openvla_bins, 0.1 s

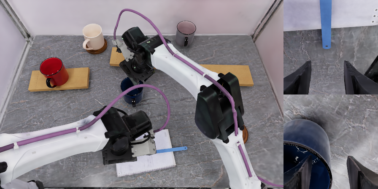R -12 -57 777, -25 18 95, 76 -57 31, 42. L -102 197 644, -1 49 87, 12 87 -48, 36. Camera 718, -1 -49 -87

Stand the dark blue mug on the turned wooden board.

128 128 128 128 128 128 127 128 128 128 128 128 128 110
